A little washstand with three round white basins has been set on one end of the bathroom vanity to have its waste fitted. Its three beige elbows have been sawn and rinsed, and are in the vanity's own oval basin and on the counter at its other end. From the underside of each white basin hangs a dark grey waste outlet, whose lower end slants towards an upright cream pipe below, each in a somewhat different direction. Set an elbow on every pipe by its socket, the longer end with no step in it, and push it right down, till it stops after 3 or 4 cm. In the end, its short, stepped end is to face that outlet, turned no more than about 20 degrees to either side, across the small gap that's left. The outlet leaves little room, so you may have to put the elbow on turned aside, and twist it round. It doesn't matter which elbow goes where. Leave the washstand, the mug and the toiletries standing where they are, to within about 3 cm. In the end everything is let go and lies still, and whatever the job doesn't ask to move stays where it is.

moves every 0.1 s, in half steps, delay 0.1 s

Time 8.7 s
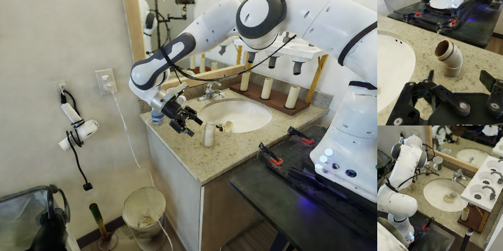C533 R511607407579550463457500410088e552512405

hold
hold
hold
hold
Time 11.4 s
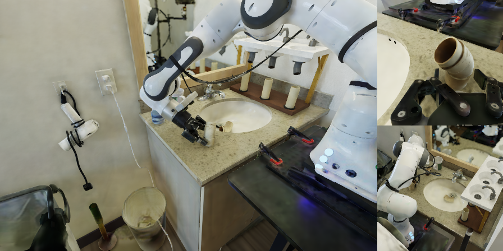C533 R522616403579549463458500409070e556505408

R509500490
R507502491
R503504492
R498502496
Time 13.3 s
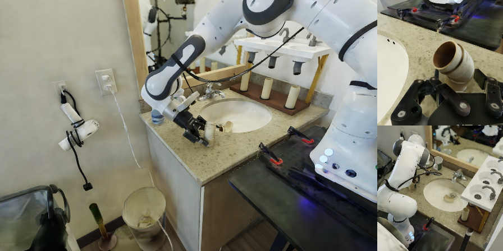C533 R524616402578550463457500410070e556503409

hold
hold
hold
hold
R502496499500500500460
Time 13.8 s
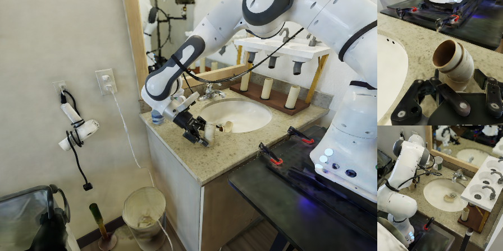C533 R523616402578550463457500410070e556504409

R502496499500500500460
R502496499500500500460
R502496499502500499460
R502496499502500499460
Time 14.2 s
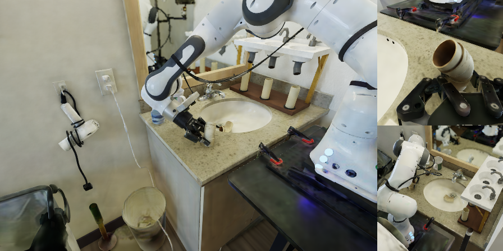C533 R523616402578550463457500410049e556504409

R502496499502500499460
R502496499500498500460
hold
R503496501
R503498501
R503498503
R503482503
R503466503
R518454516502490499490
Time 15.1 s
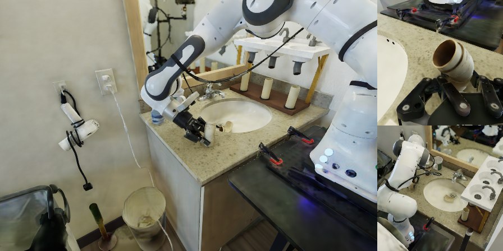C533 R523615402578550463457500410049e556503408

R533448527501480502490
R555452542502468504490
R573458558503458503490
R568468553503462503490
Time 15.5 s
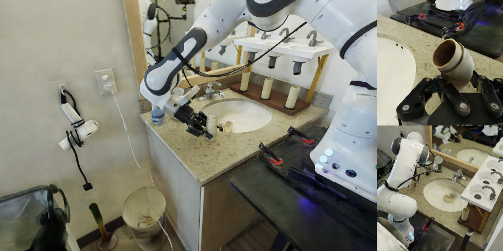C533 R527608406582550472467501406049e558496407

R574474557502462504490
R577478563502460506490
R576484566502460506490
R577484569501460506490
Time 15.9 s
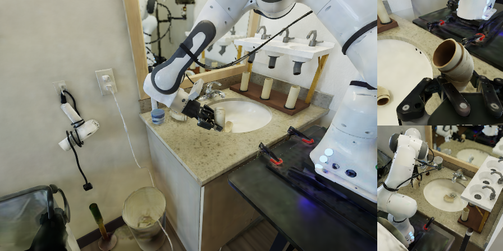C533 R537603413587548488484503401049e562488405

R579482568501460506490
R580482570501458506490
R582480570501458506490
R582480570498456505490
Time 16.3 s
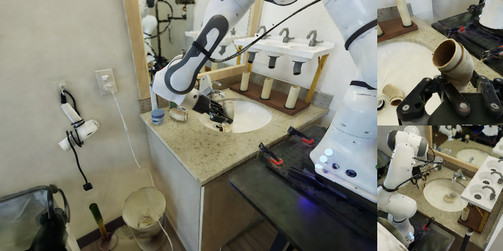C533 R548599422588548504502504400049e566480403

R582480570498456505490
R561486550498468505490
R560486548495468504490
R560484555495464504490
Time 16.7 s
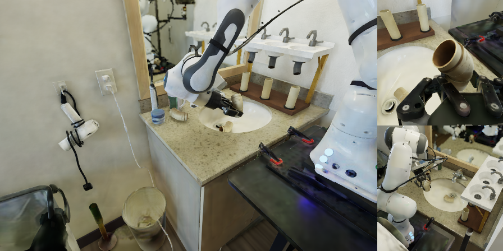C533 R558596430587546517517505402049e572472401

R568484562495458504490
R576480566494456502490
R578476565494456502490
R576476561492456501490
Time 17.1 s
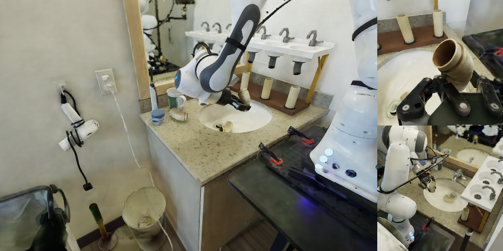C533 R568592439584544532534504406049e578465398

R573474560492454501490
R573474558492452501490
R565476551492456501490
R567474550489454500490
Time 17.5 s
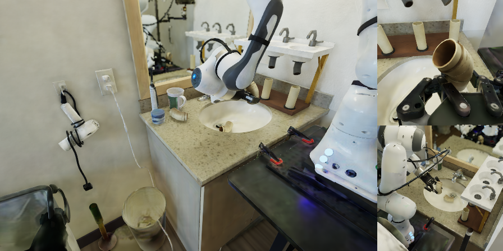C533 R579588449577543547551502414049e586458393

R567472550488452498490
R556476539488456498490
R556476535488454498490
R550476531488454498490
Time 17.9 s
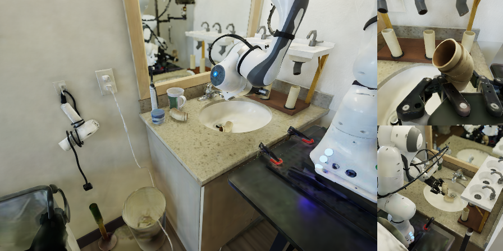C533 R588583456568541560567499426049e595452387

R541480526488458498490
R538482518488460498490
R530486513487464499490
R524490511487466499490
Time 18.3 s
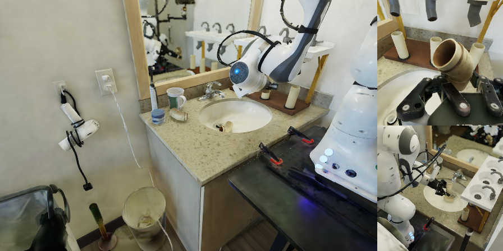C533 R595580461558541571579496438049e602448380

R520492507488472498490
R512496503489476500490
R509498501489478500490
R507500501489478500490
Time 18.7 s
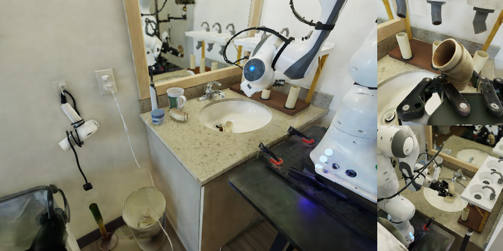C533 R598577463551541575584494446049e607446375

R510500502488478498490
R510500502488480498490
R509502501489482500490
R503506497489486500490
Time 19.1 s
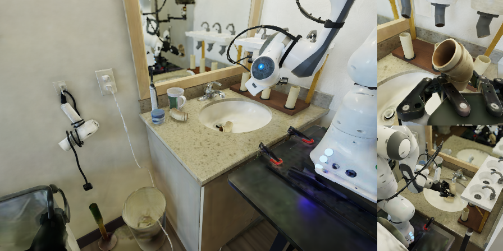C533 R600576464546542578587493452049e610445372

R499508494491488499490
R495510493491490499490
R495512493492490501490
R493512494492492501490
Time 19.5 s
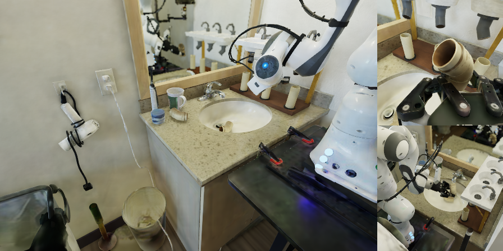C533 R600576464545542579588492454049e612445371

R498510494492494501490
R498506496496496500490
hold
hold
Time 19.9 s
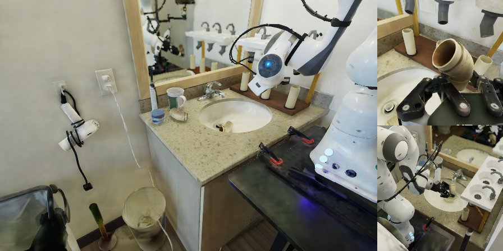C533 R600577464543545579590491457049e612444370

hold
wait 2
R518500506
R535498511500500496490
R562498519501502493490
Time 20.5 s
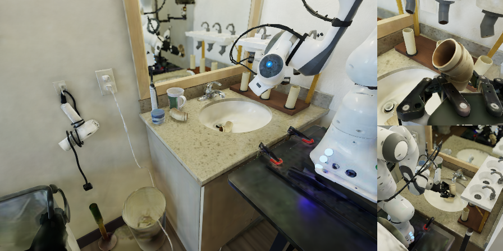C533 R601577464542544579590490457049e613444370

R581498522501502491490
R592500522500502489490
R596500522501504487490
R569500514501502491490
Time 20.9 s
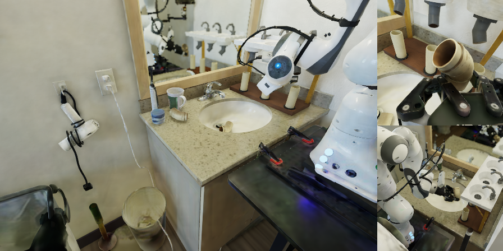C533 R614577468545542579589486457049e614444371

R565502514501502491490
R565502516501502493490
R564508512501502493490
R560514509
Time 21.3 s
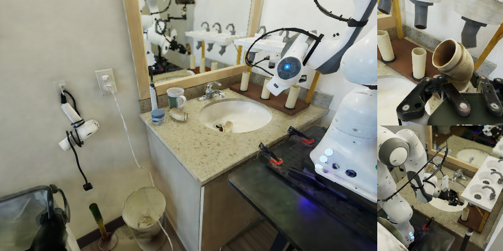C533 R624577470547540579588482456049e616444372

R544522505
R533530506
R522532506
R516532506
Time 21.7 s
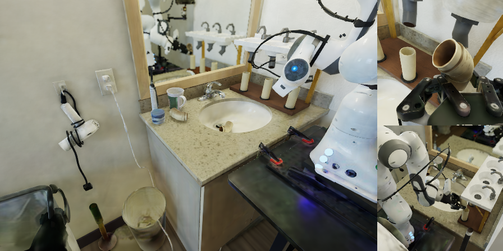C533 R630579470547540578588480457049e617445374

R515528509
R515522511
R520520511
R526520511
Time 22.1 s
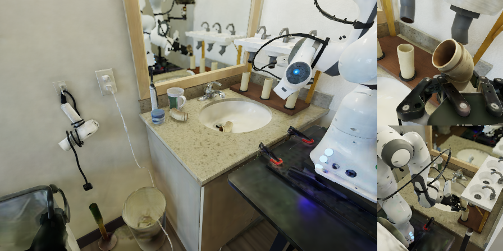C533 R631580470547540579588481457049e617445376

R530520509
R534520507
R530522505499506509490
R528524503499506518490
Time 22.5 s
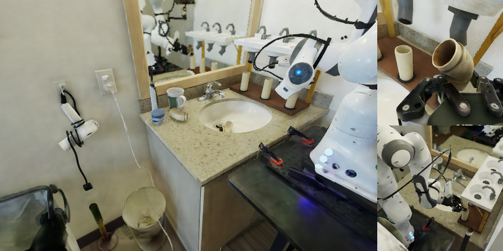C533 R633580471546539580589481458049e617445377

R522528501498506525490
R519532498497506529490
R513534501495506530490
R509534505496506532490
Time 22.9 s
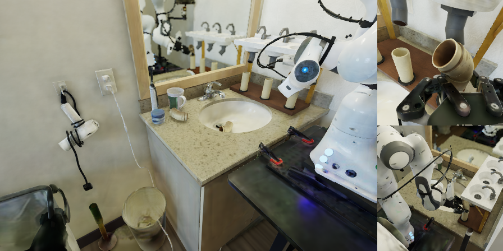C533 R635582472542544580590491458049e619445377

R506538504497506523490
R503540503498504516490
R502542504498504510490
R502544504498504505490
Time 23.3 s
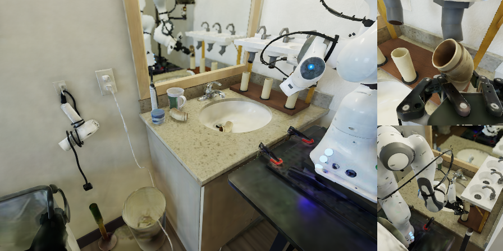C533 R635584472538548579590498457049e620445378

R502542504498504505490
R501542502
R501542502
R501542502
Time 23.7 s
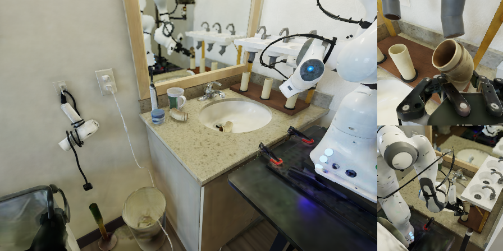C533 R635588472538549578590499457049e619446382

R501536502
R501530502
R501524502
R501520502
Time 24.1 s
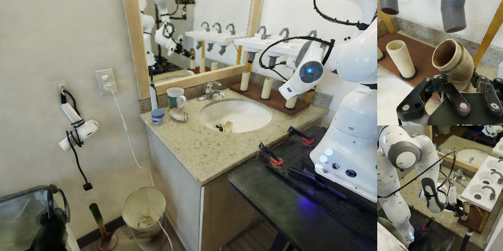C533 R635590472538550578590499457049e618447385

R501518502
R500518500
R500518500
R500518500
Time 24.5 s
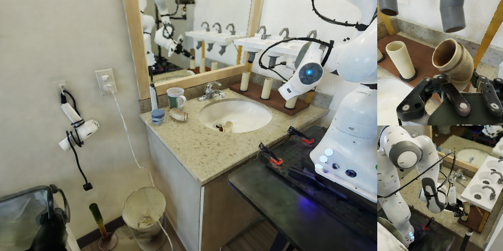C533 R635590472538549578590500456049e618447386

R500518500498510501490
R502520499496518502490
R504522498496532502490
R506524498496540500490
R506524498496546500490
R505524496494548501490
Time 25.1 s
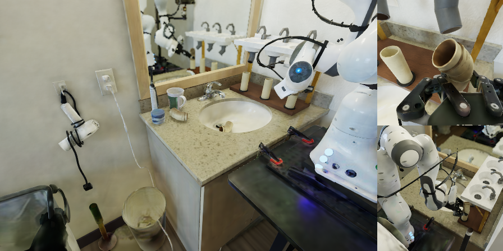C533 R636590472548549572583502444049e616448387

R505524496494548501490
R505524496494548501490
R505524496493548499490
R507524495495550498490
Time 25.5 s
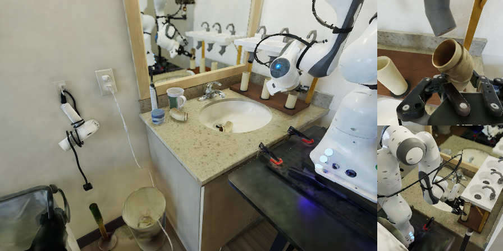C533 R636590472563550559568502426049e613449390

R507524495495550498490
R504524494496550500490
R504524494494550501490
R504524494494552501490
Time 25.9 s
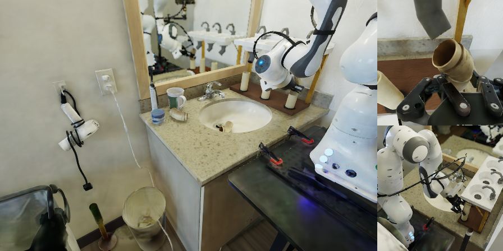C533 R637590471577550541546502411049e610451395

R504524494494552501490
R504524494494552501490
R504522494494546501490
R504520494494540501490
